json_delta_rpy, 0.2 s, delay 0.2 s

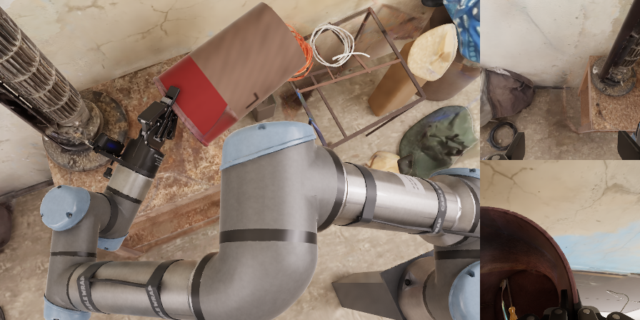R 551 -25 208, 67 -73 16, 2 22 97, 7. L 370 424 511, 47 1 -88, 0 -100 -1, 88. Camera 166 -10 1050, 24 -10 -97, -38 -93 0

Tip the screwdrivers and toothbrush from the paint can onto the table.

{"right": {"position": {"x": -1.8, "y": 5.6, "z": -1.5}, "rotation": {"roll": -2.3, "pitch": -0.6, "yaw": 0.0}, "grip": 0.00}}
